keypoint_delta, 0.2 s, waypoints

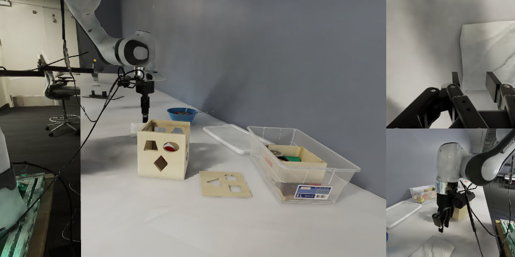R -193 259 911, 0 100 0, -18 0 98, 39. Camera 345, 2 30 95, 100 -6 0

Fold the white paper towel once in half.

R498525499503500496500500505
